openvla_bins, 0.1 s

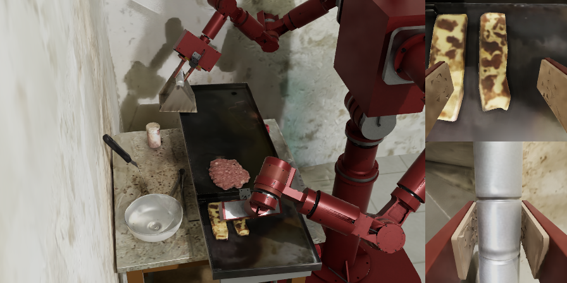R -110 -217 1772, -57 81 15, -78 -47 -41, 27. L 79 186 1384, -10 22 97, 99 -10 12, 60. Camera 1143, 0 -79 -61

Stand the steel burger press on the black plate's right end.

147 125 140 132 126 123 0 128 128 128 128 128 128 206
